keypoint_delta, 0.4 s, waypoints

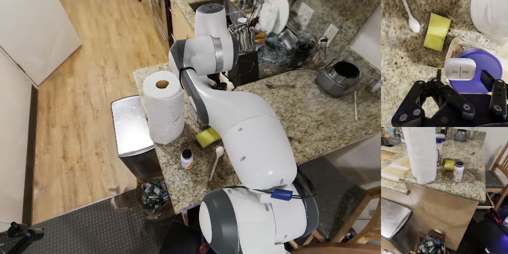R 73 608 532, 5 100 2, -76 2 65, 76. Camera 804, 0 85 53, 100 0 0

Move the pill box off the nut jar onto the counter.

R500501492494502506501498500
